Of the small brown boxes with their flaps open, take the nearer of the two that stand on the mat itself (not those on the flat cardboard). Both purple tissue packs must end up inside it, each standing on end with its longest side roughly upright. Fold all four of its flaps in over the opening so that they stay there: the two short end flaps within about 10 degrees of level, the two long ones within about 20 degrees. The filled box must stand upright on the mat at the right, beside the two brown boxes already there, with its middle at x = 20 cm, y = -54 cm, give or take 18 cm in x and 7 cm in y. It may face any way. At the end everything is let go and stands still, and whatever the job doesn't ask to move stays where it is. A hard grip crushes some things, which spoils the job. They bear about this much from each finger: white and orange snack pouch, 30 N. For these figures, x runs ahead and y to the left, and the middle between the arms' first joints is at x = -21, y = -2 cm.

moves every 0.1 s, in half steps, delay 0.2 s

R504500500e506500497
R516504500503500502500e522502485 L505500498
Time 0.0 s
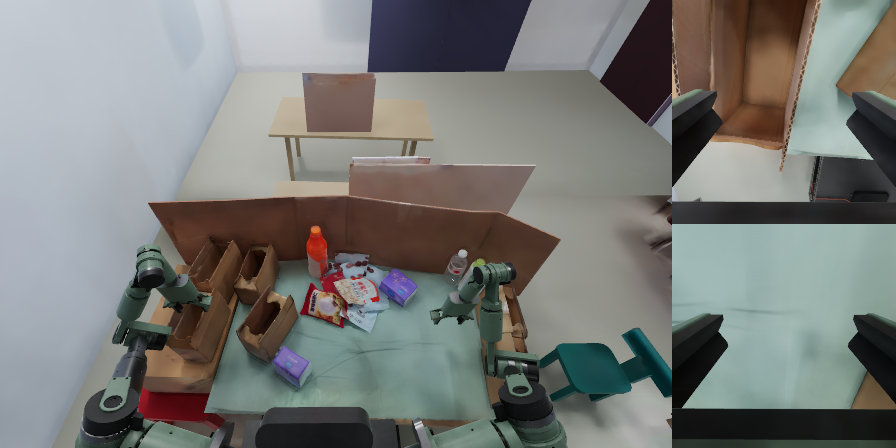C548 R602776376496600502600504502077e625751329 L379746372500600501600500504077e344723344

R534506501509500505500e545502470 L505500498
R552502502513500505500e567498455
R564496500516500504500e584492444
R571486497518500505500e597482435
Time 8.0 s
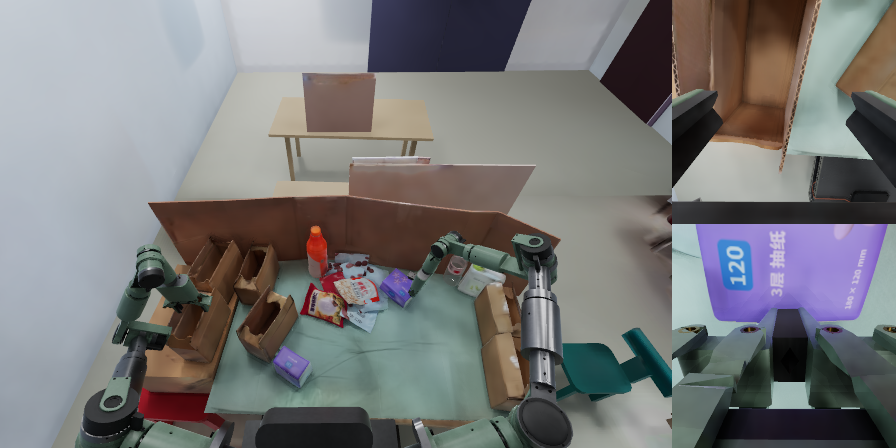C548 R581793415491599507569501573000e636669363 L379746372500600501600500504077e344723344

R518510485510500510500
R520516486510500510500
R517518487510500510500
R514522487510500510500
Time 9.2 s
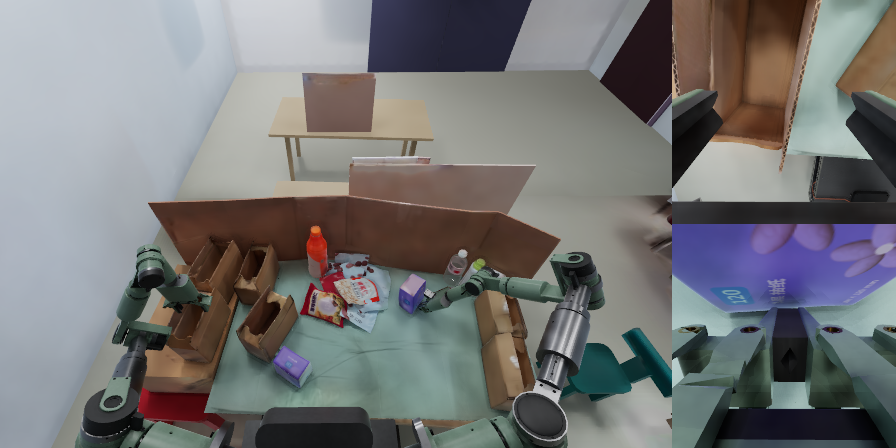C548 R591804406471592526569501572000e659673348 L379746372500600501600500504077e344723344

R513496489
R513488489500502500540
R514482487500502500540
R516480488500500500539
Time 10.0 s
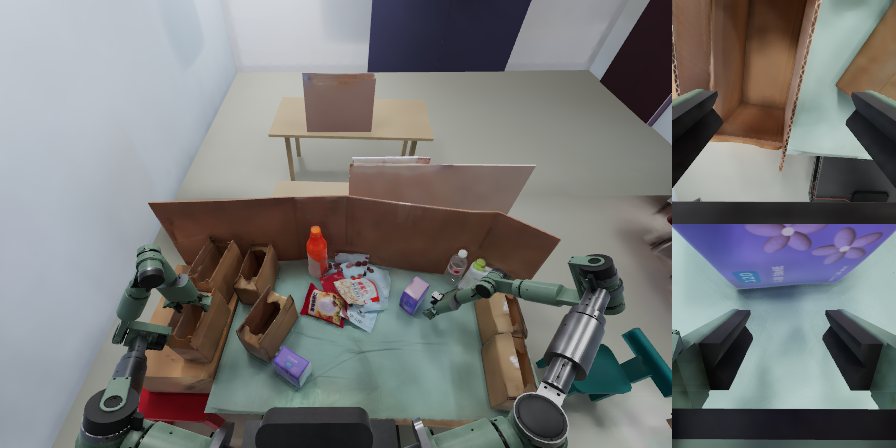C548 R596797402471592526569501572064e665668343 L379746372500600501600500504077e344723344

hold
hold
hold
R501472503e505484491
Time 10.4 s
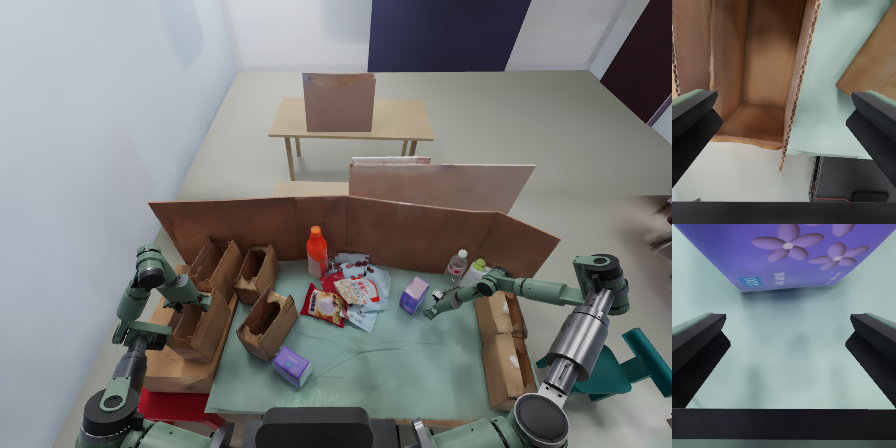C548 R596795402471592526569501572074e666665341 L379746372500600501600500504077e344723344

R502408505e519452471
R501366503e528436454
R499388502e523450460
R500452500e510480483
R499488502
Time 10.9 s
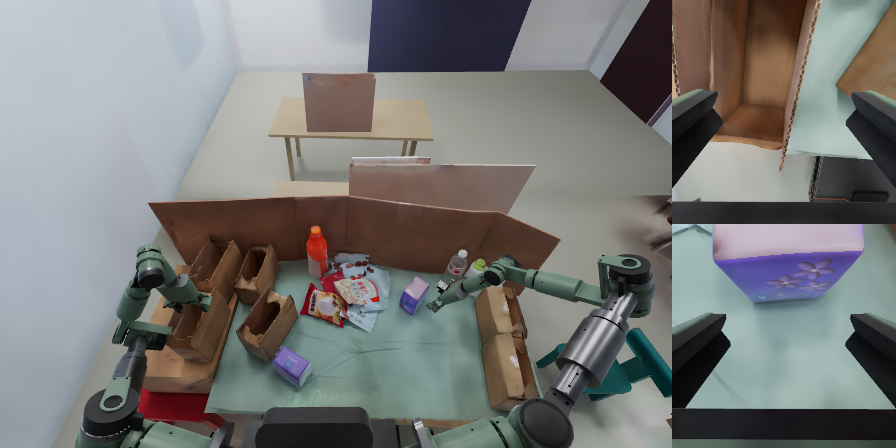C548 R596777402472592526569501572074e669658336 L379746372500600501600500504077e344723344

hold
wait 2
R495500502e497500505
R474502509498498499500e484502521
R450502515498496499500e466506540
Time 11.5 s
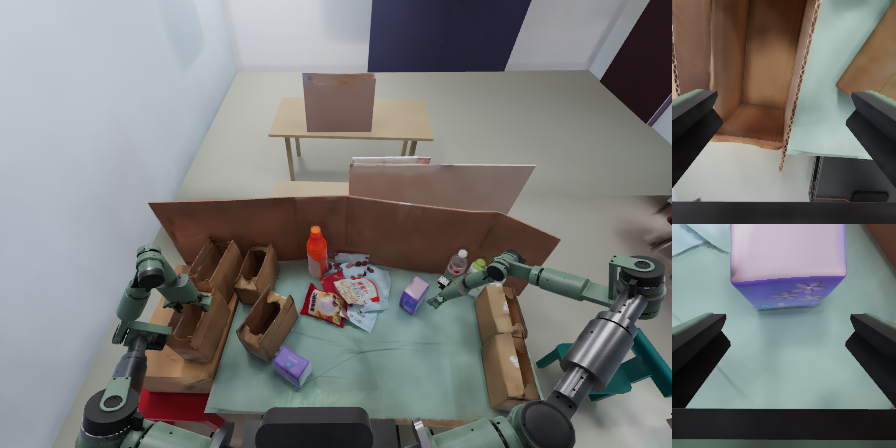C548 R596772402471592527569501572074e669656335 L379746372500600501600500504077e344723344

R425502519497492498500e449508558
R399502523496490495500e428510574
R373500522496490495500e407512583
R351500515496488495500e388514584
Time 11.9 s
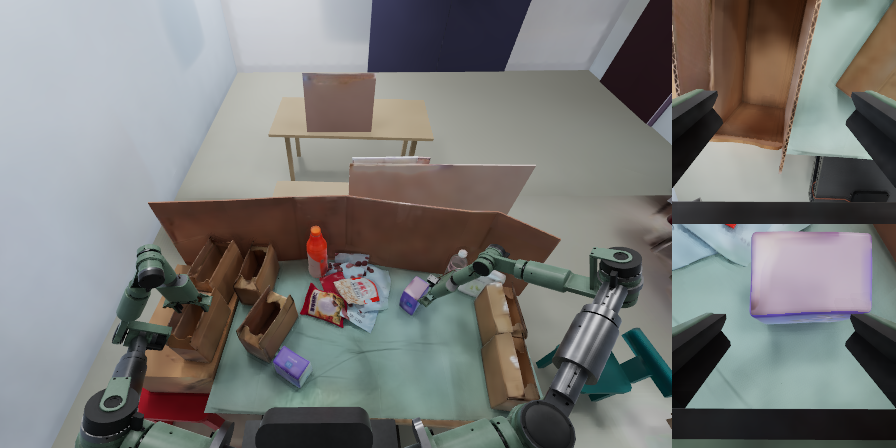C548 R584773405472593523567501575074e661657344 L379746372500600501600500504077e344723344

R332500501494488494500e369516584
R316500488495488493500e351516576
R307498471497488494500e339516565
R297498449496488495500e329518550
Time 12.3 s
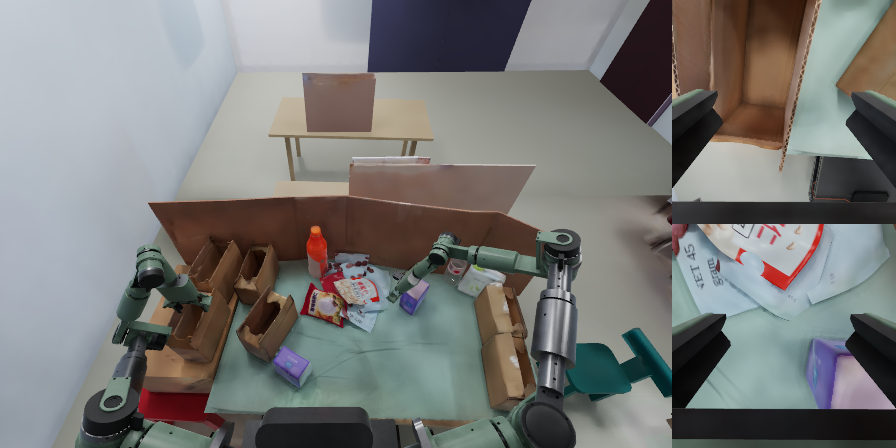C548 R552773407475595517561502579074e636660361 L379746372500600501600500504077e344723344

R297498428496488495500e321520532
R303498409497488494500e319520515
R313500392495490493500e320520497
R330500378495490493500e327520480
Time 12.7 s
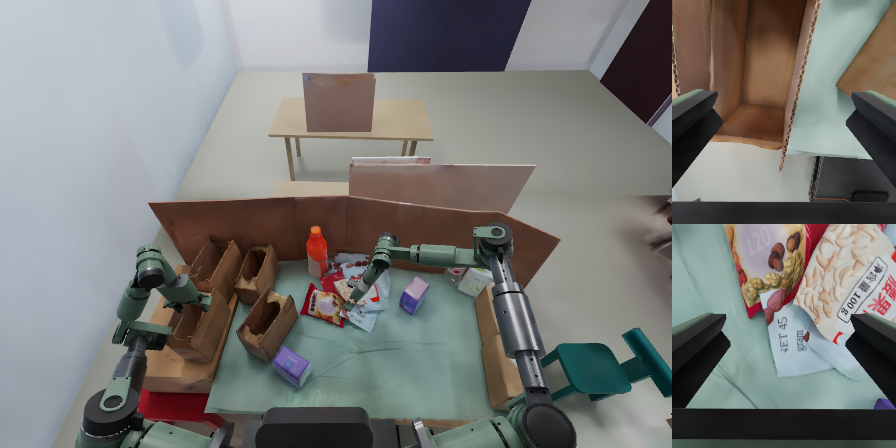C548 R505773393479597513555502583074e596664370 L379746372500600501600500504077e344723344

R352498372497492494500e346518468
R368500368498494495500e359518457
R394502375498494495500e380516452
R415502383498494496500e399514452
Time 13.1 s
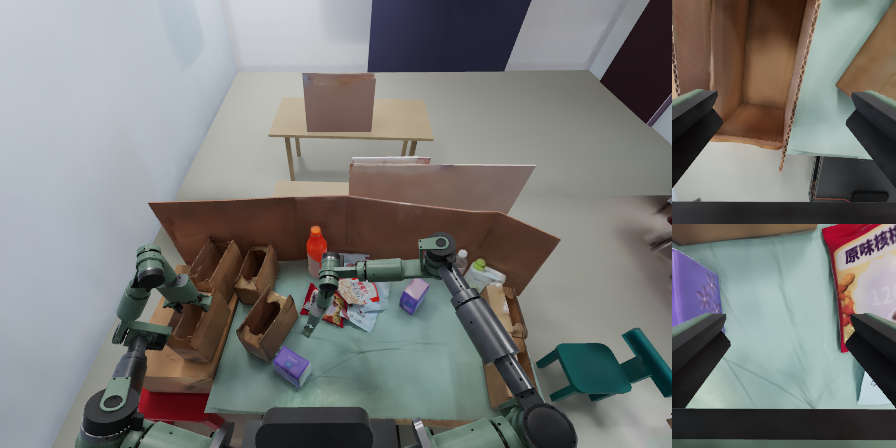C548 R473773367483598509552501585074e563668365 L379746372500600501600500504077e344723344

R434500401498496496500e421510457
R457500430e444508466
R475502458e468504479
R491500483e487502490
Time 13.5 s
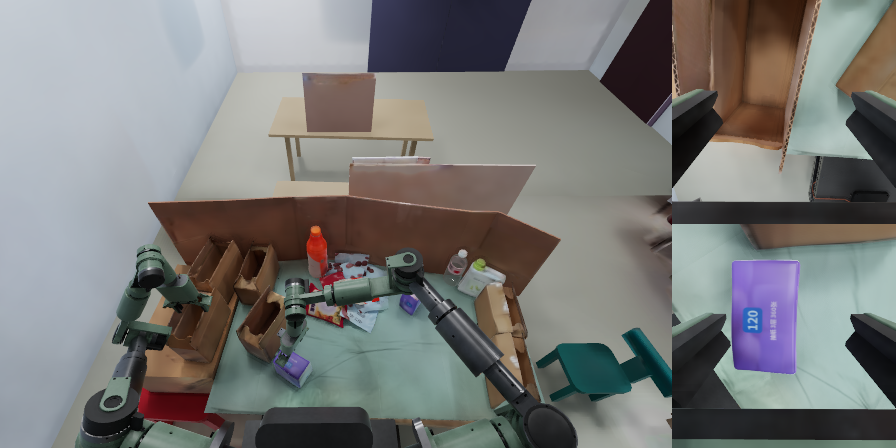C548 R458773346485599507550501587074e546670357 L379746372500600501600500504077e344723344

hold
hold
hold
hold
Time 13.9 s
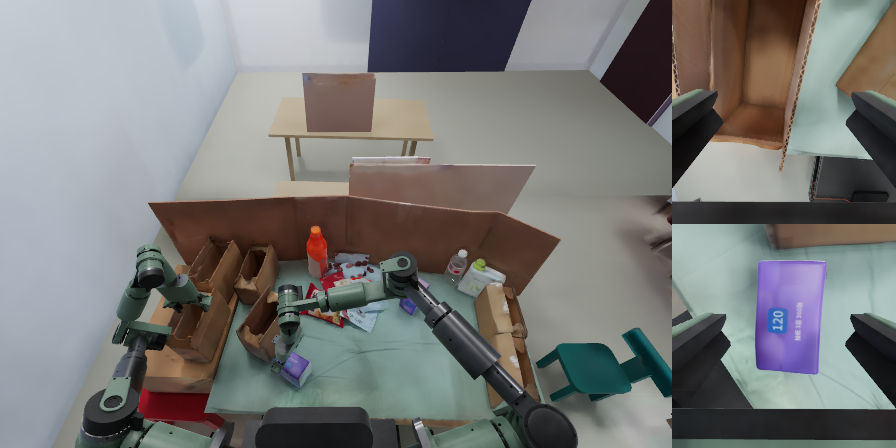C548 R457773344485599507550501587074e543671355 L379746372500600501600500504077e344723344

R502512501
R502524501498502499500
R503528499
R504528498500502500500
R503520499
R503520499500502500500
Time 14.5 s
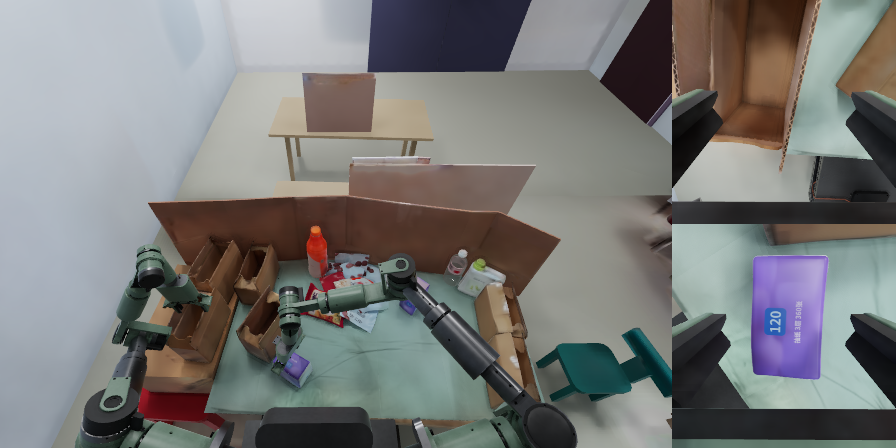C548 R458778345486599507551501586074e543674355 L379746372500600501600500504077e344723344

R503526499e502532501
R504528498500502500500e502538501
R503528499
R503520499500502500500
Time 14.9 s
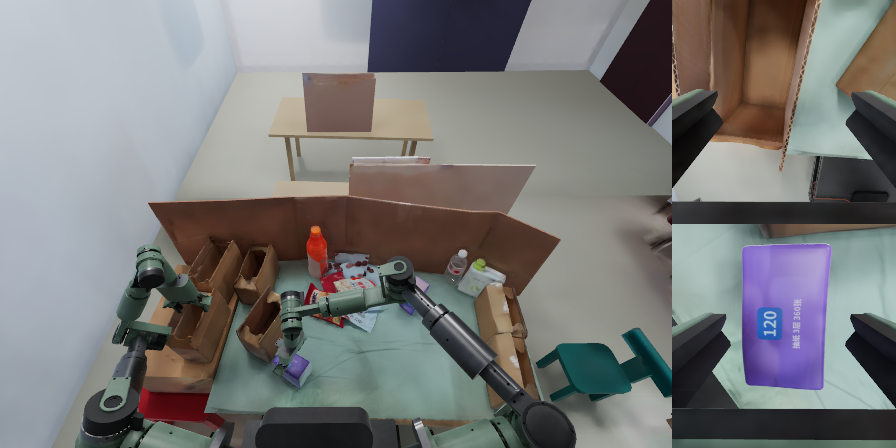C548 R459782345486599508552501585074e543678355 L379746372500600501600500504077e344723344

R501520498
R500524500
R501524498
R500516500e501528498
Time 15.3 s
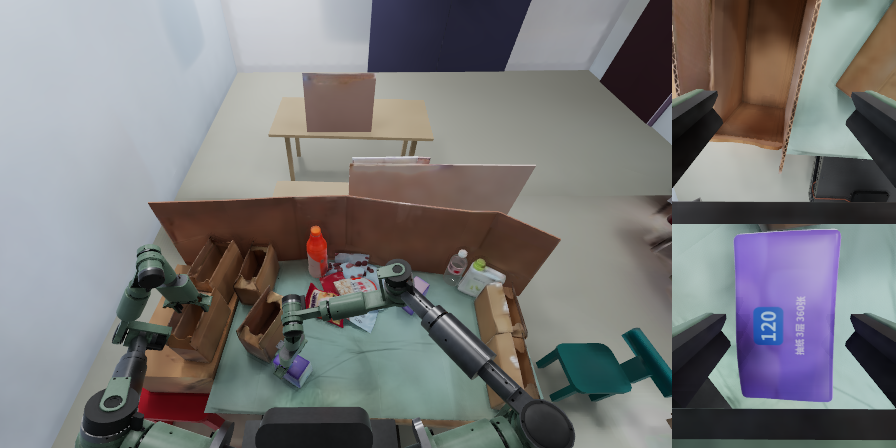C548 R459787344486599508553501584074e543682355 L379746372500600501600500504077e344723344

R498514499e502530497
R501518498
R500516500
R500514500
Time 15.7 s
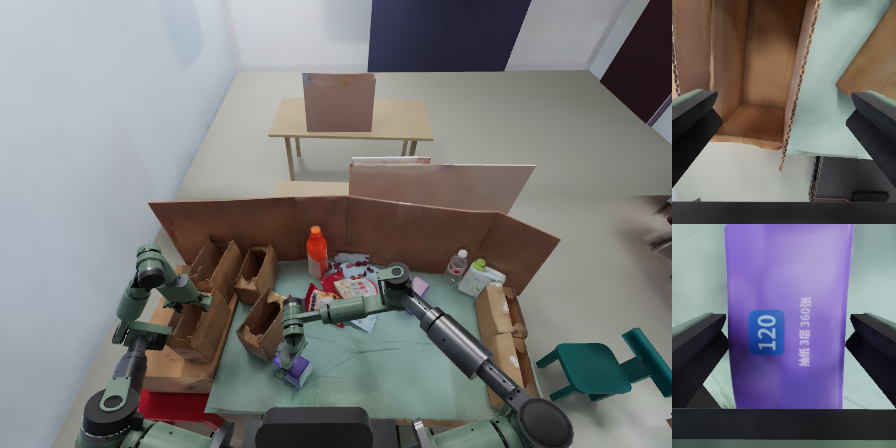C548 R459791344486599508554501584074e543687355 L379746372500600501600500504077e344723344

R499514497
R501510498
R500504500500500500460
R500502500500500500460e501514498
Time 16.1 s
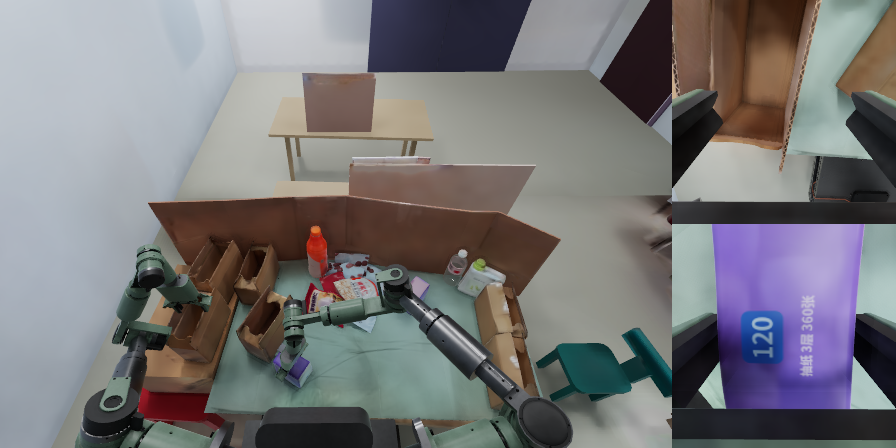C548 R459794344486599508554501584074e543689354 L379746372500600501600500504077e344723344

R500500500500500500460e501514498
R498500499500500500460
R498500499500500500460
R500500500500500500460
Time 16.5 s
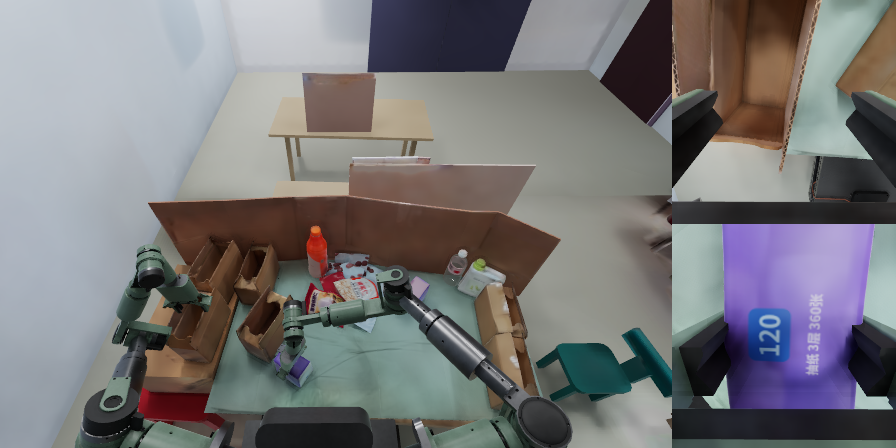C548 R459794344486599508554501584059e543690354 L379746372500600501600500504077e344723344

R500488500
R500476500
R500472500
R499476502
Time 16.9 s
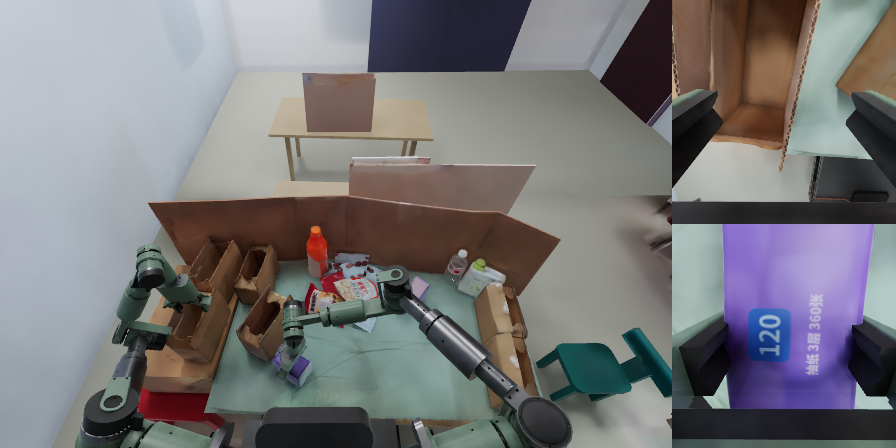C548 R459793344486599508554501584059e543690354 L379746372500600501600500504077e344723344

R500488500
hold
hold
hold
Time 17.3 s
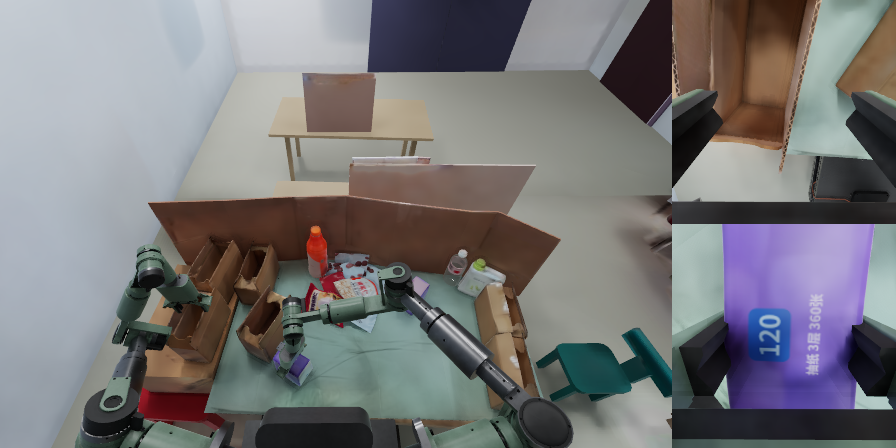C548 R459789344486599508553501585059e544687355 L379746372500600501600500504077e344723344

hold
R511500497
R522500494
R526500494
R527500492
R527500492
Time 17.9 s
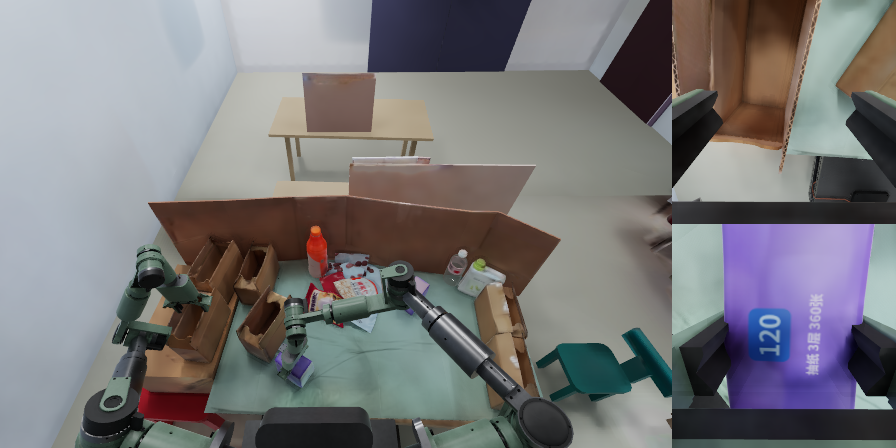C548 R462789343486599507554501584059e546687357 L379746372500600501600500504077e344723344

R526500494
R526500494e524510511
R526498494e524512511
R518500496
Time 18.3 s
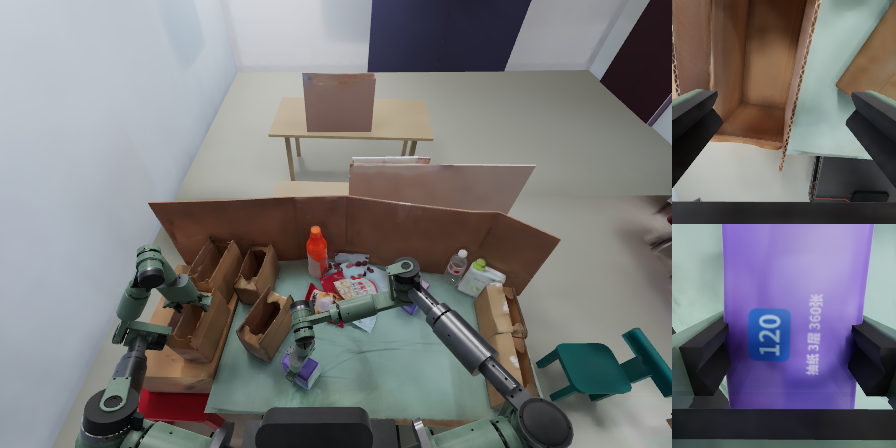C548 R467789341486599508554501584059e550686359 L379746372500600501600500504077e344723344

R516500495
R522500494
R526500494
R527500492
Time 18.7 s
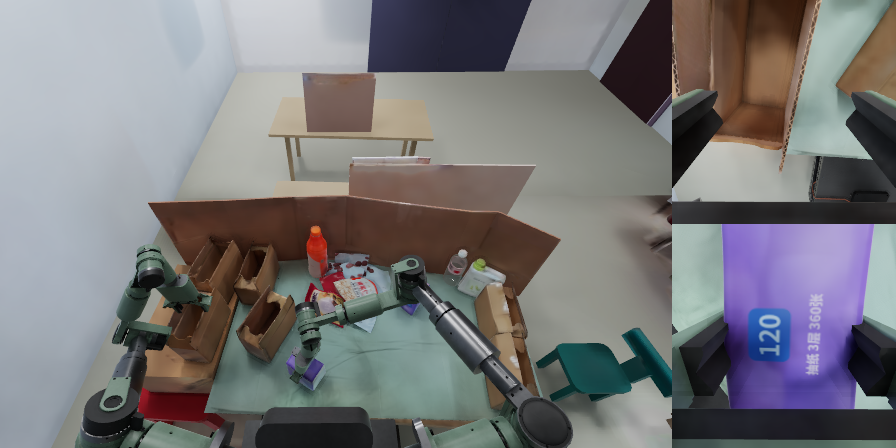C548 R472788340486599508554501584059e554687361 L379746372500600501600500504077e344723344

R527500492
R526500494
R526500494
R526498494e521508507
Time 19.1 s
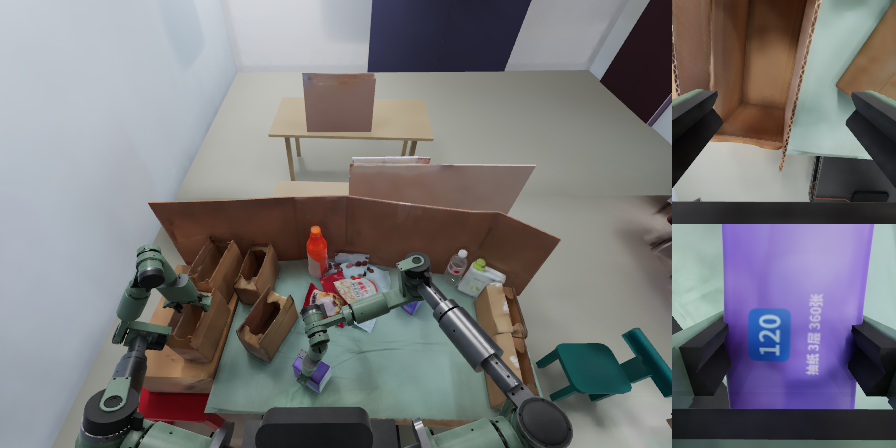C548 R478788338486599508554501584059e558687363 L379746372500600501600500504077e344723344

R515500497e514512503
R516500495
R523500492
R526500494
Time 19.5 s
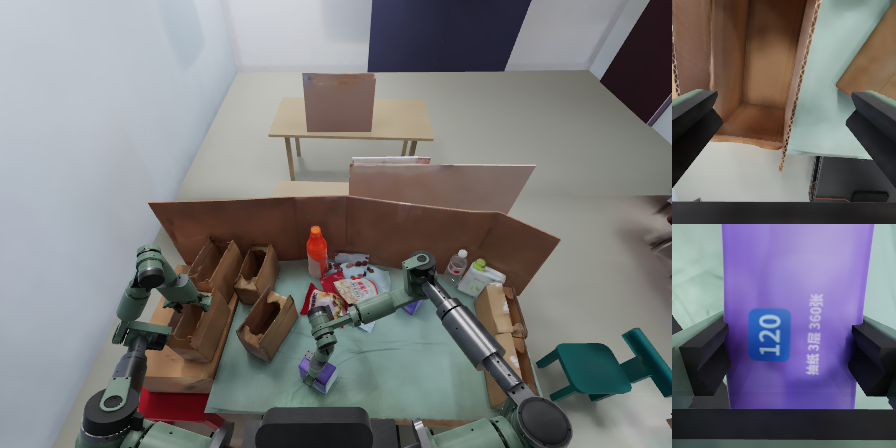C548 R483789337486599508553501585059e561687364 L379746372500600501600500504077e344723344

R526498491
R527500492
R526500494
R526500494
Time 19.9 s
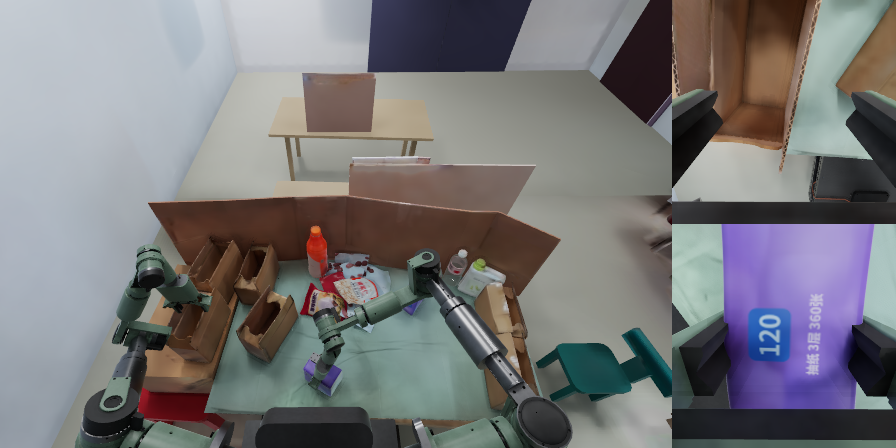C548 R488788335486599508554501584059e565687366 L379746372500600501600500504077e344723344

R527500492
R516500495
R515502497
R522506494
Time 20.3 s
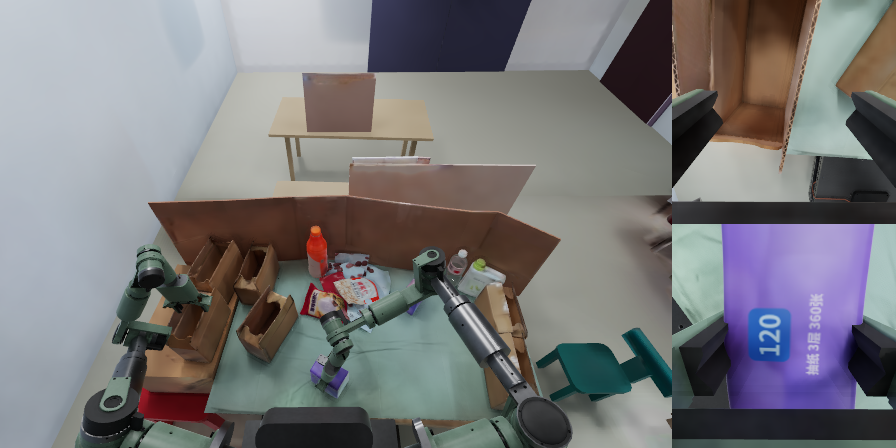C548 R494788334486599508553501585059e569686367 L379746372500600501600500504077e344723344

R526506491
R526506491
R526506494
R526506494
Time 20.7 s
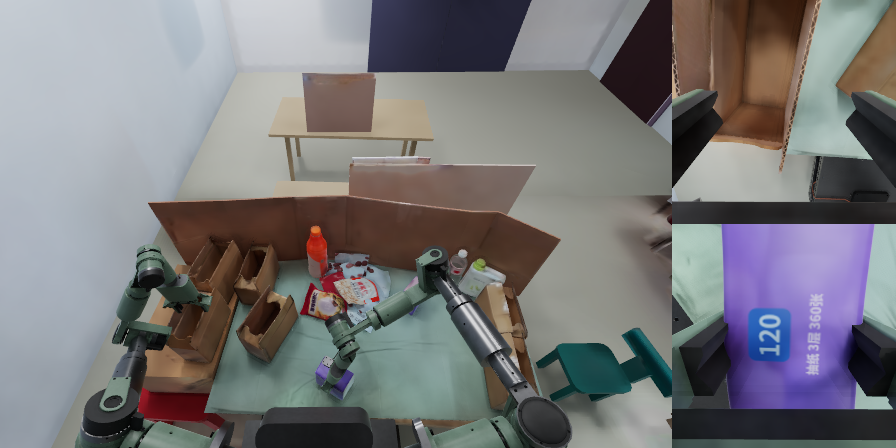C548 R498789333486599508554501584059e571687368 L379746372500600501600500504077e344723344

R525506493
R522514494
R518520496
R511514497
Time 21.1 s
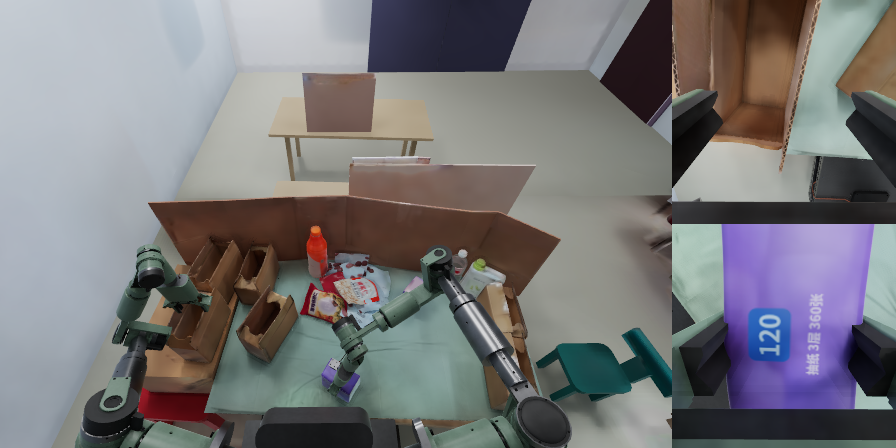C548 R504791331486599508554501584059e575687368 L379746372500600501600500504077e344723344

R503508499
R498508499
R498506499500500500517
R500502500500500500517
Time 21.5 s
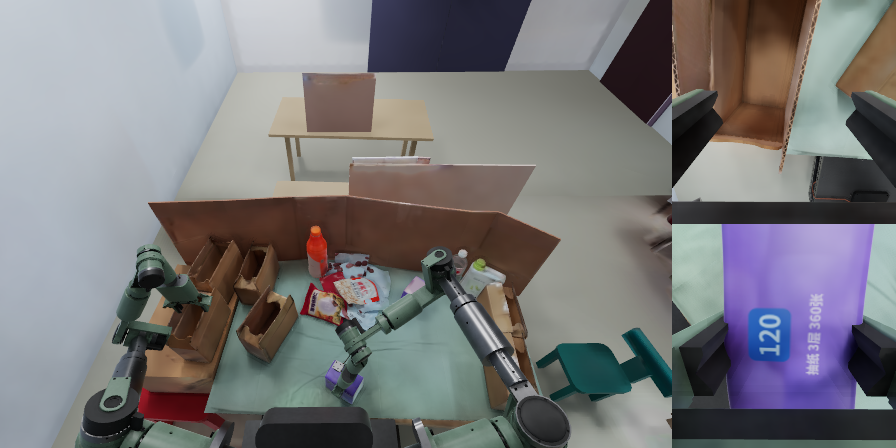C548 R506794331486599508553500584059e576689368 L379746372500600501600500504077e344723344

R500500500500500500516
R500500500500500500508
hold
hold
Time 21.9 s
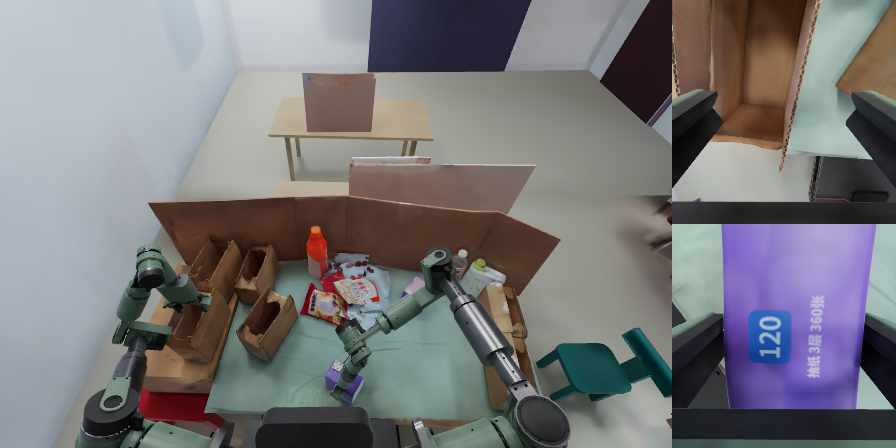C548 R505794331486599508554501584074e576689368 L379746372500600501600500504077e344723344

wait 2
R500488500
R500476500
R500472500
R499472502
R499472502
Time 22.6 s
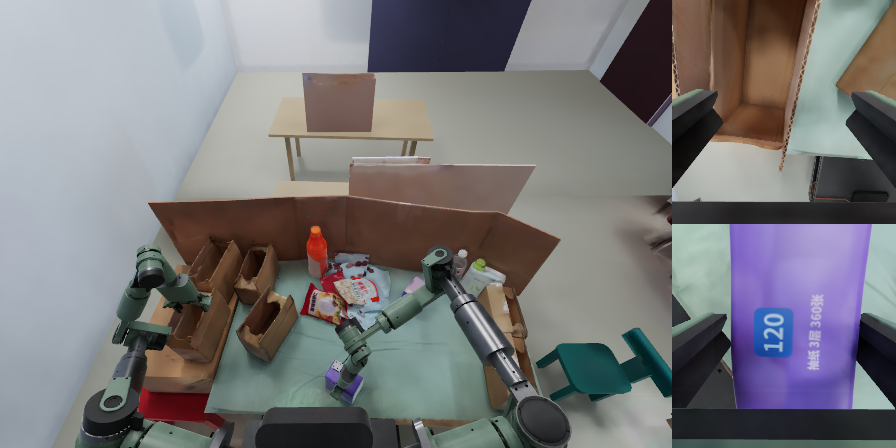C548 R505791330486599508553501585074e576688369 L379746372500600501600500504077e344723344

R500472500
R500472500
R500480500
R497480505498498496500
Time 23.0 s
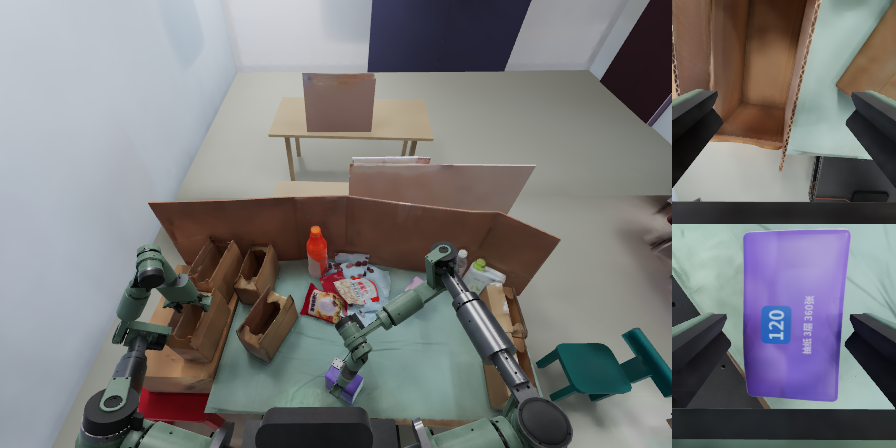C548 R505785330486599508553501585074e576683369 L379746372500600501600500504077e344723344

R493476508495498493500
R492474507495498493500
R493474505495498493500
R494482503497500494500
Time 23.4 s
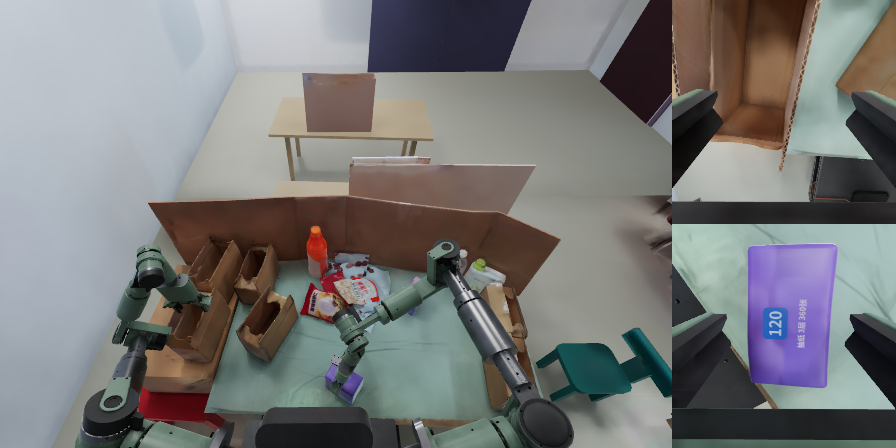C548 R505780331490599505553501585074e575680369 L379746372500600501600500504077e344723344

R494482503497498494500
R493478505495498493500
R492474507495498493500
R492474507495498493500
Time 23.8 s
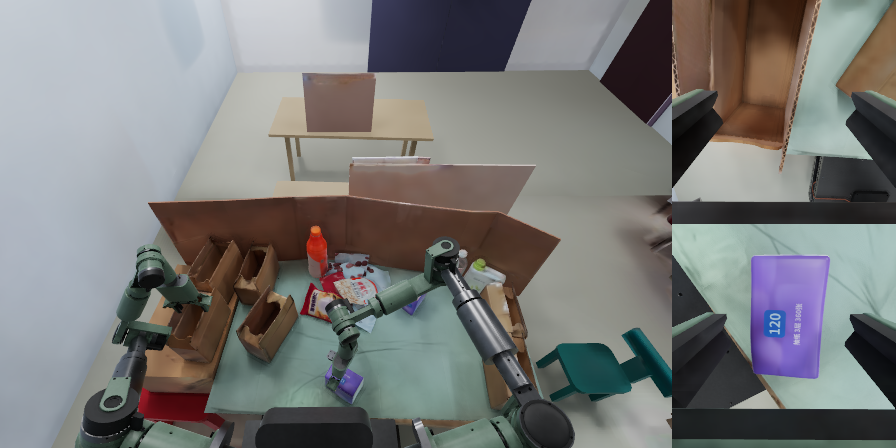C548 R503775333496600502552501586074e572677368 L379746372500600501600500504077e344723344

R494482503
R497494501
hold
hold
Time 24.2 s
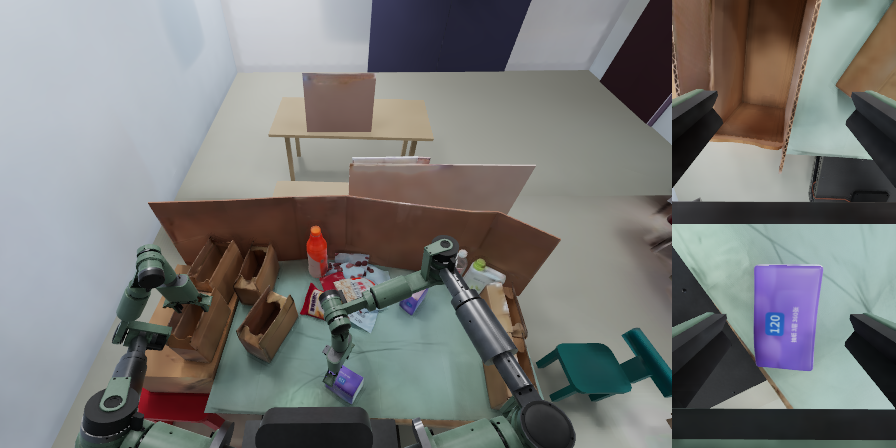C548 R502772334499600500551501586074e570675368 L379746372500600501600500504077e344723344

hold
R496506502500500500489
R493514505500500500489
R490518506500500500479
R490518506500500500487
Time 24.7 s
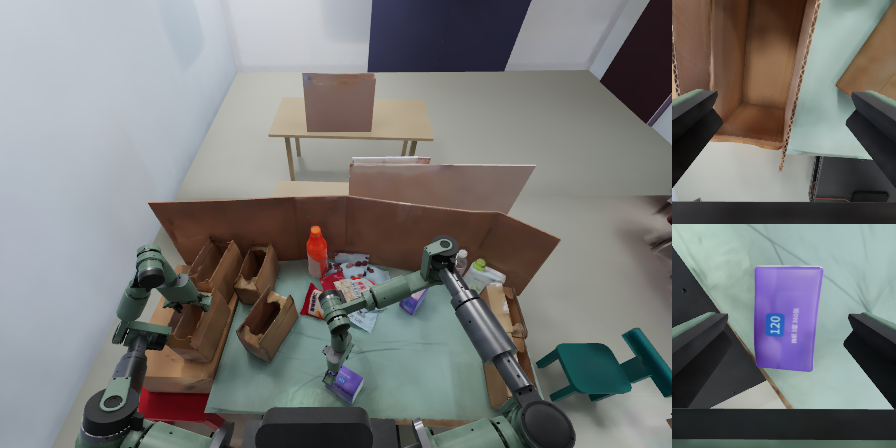C548 R501772334499600500551501586068e570675368 L379746372500600501600500504077e344723344

R492518507500500500481
R492518507500500500488
R490518506500500500480
R490518506500500500489
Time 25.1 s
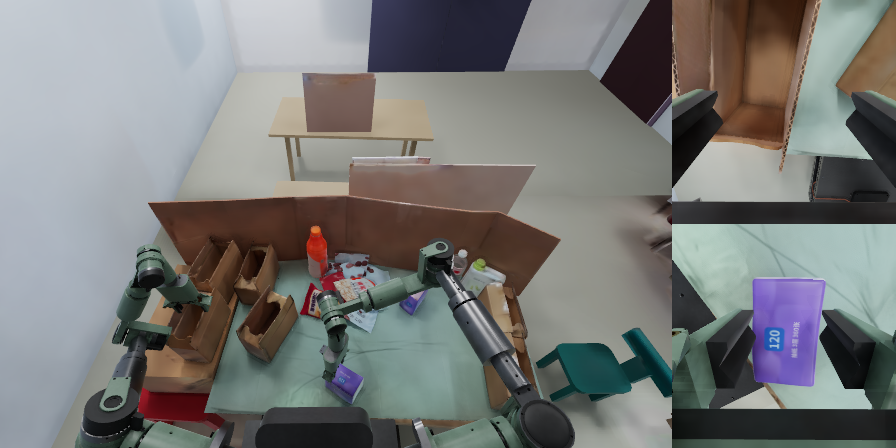C548 R499776336499600500551501586036e568678367 L379746372500600501600500504077e344723344

R492518507500500500481
R492518507500500500489
R491518504500500500480
R491518504500502500488
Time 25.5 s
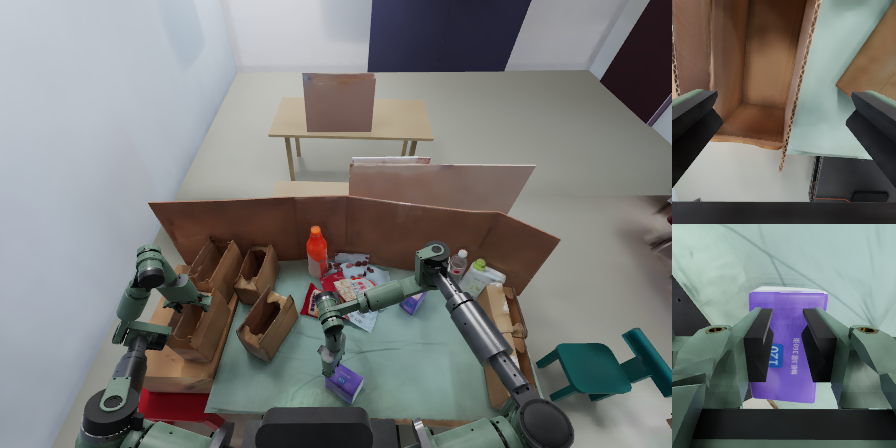C548 R497780337499600500551501586012e567681367 L379746372500600501600500504077e344723344

R494518503
R499520502
R500518500
R500514500
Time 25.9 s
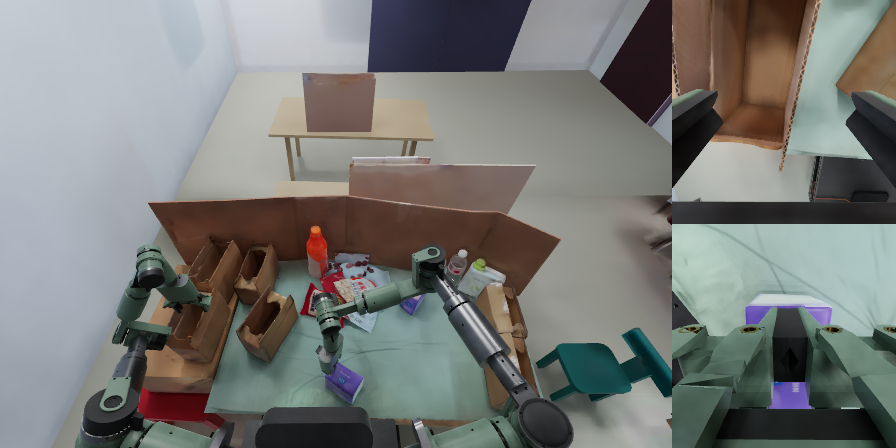C548 R496784338499600500552501585000e566683366 L379746372500600501600500504077e344723344

R490506506
R479500513
R480498511
R480500511
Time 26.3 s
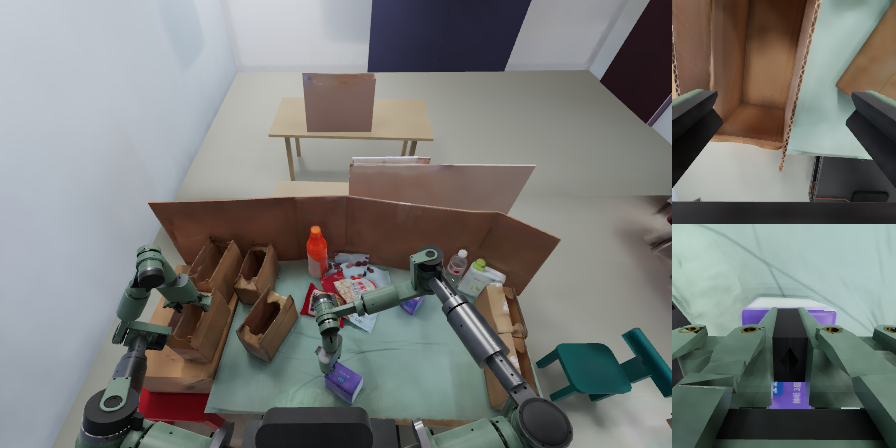C548 R494786339499600499552501585000e565685366 L379746372500600501600500504077e344723344

R477502512
R480502511
R480504511
R477506512
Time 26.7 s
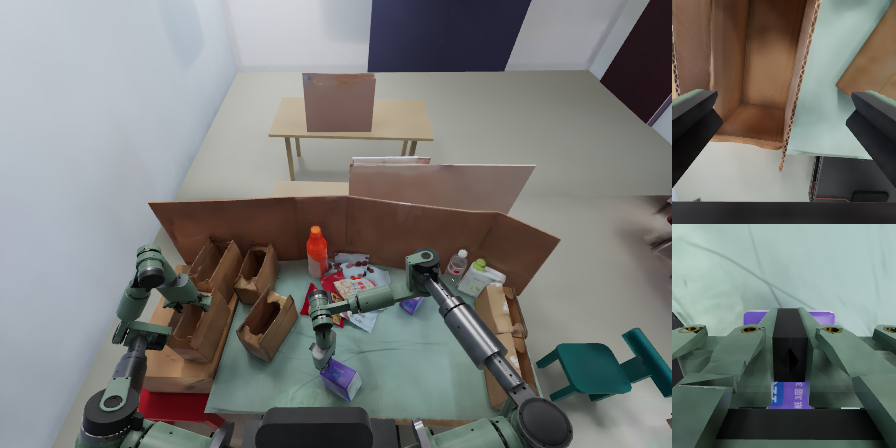C548 R490786341499600499552501585000e562685365 L379746372500600501600500504077e344723344

R481506510
R483510509
R482514511
R483514509
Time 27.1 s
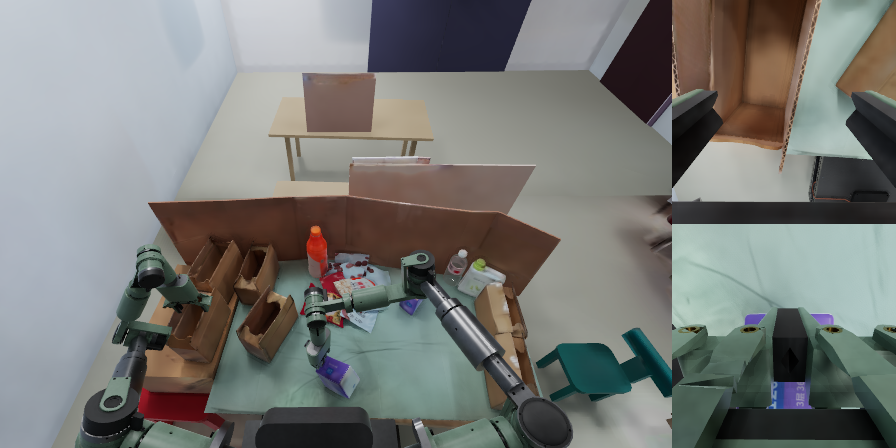C548 R485787344499600500552501585000e559686363 L379746372500600501600500504077e344723344

R484516507
R484520507
R490518506
R490518506
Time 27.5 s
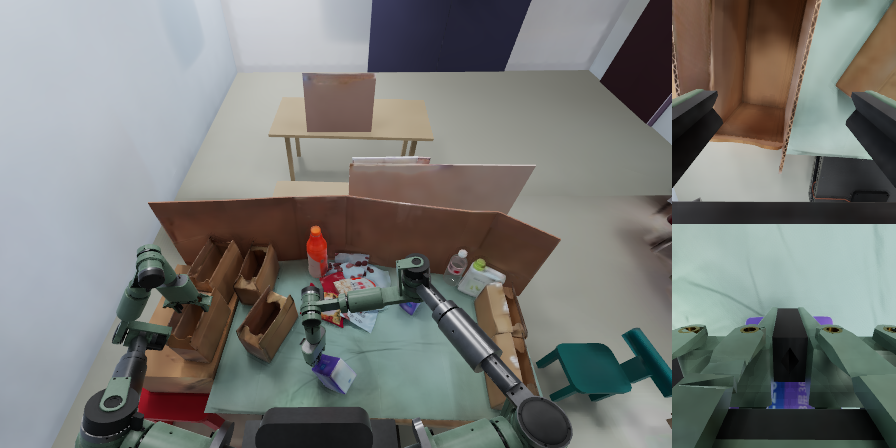C548 R481790347498600500552501585000e556689362 L379746372500600501600500504077e344723344

R487522506
R490520506e492526491
R486508508e490520490
R480498511
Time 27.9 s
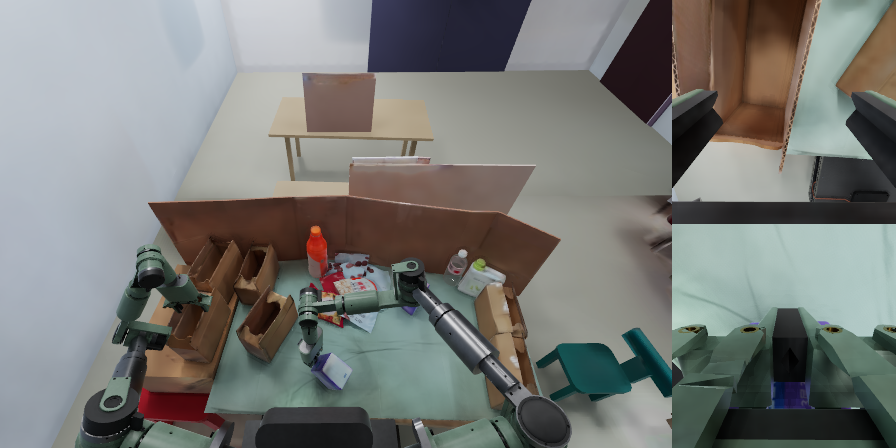C548 R479795348499600500552501585000e554692360 L379746372500600501600500504077e344723344

R474494513
R478494510
R487484506500500500538
R493476505500500500538
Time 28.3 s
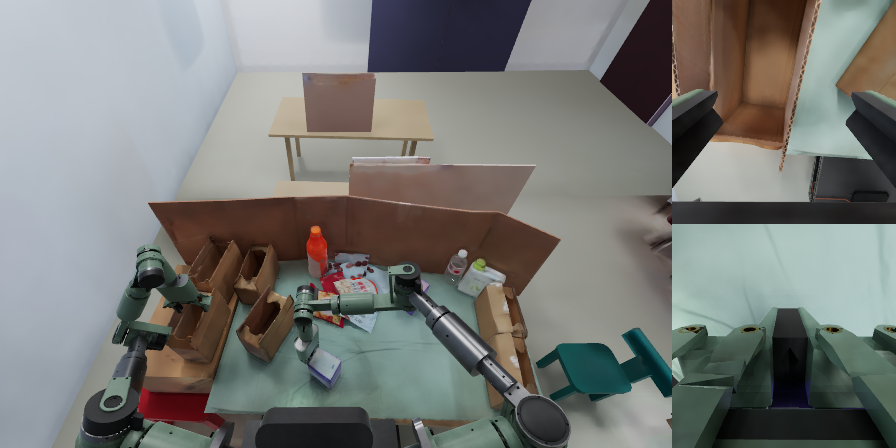C548 R475795351499600500552501585000e551694358 L379746372500600501600500504077e344723344

R493474505500500500532
R493474505500500500512
R494476503
R500476500500500500538
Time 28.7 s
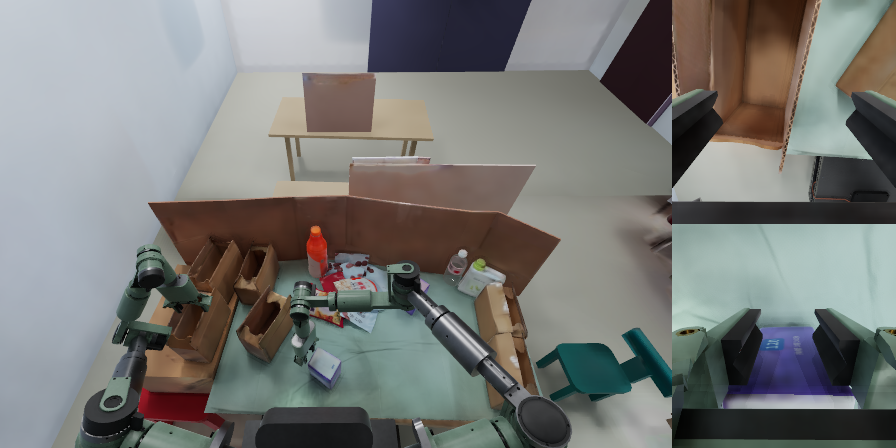C548 R473790352499600500552501585036e549691358 L379746372500600501600500504077e344723344

R504474498500498500538
R505472496500498500529e507496504
R505472498500500500511e509496505
R503482499
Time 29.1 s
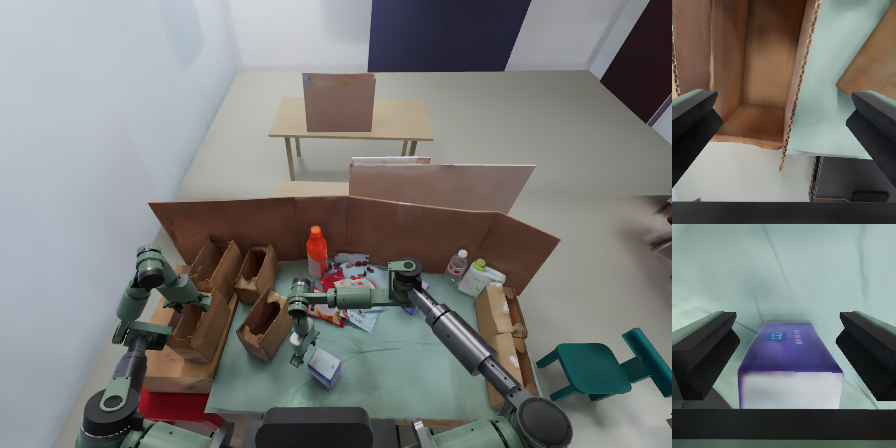C548 R473784351499600499550501586073e549688358 L379746372500600501600500504077e344723344

R503496499
hold
hold
hold
